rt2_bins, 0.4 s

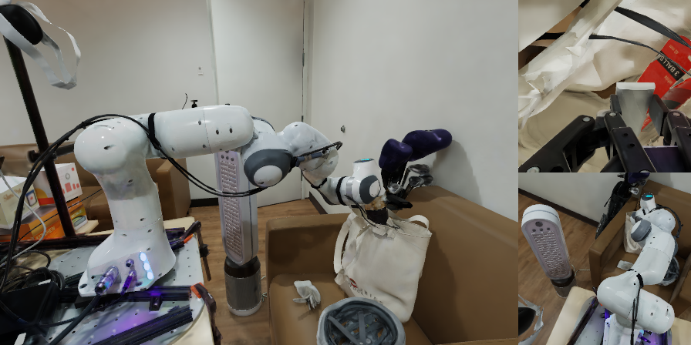R 809 -1 -1, 25 -17 -95, -25 -96 11, 33. Camera 118 -638 563, 29 91 -30, 95 -32 -4

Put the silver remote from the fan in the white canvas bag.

0 128 128 128 128 128 128 255
